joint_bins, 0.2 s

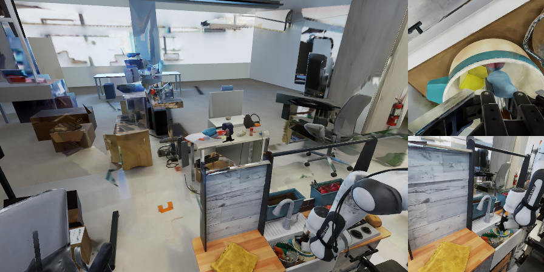R joints 1 69 -8 -104 -15 183 42, 586 -63 -36, 17 -10 -98, 48 88 -1, 18. Camera 4 646 972, 89 -21 -41, -23 -97 0

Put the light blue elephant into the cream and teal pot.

128 127 128 127 128 128 128 0
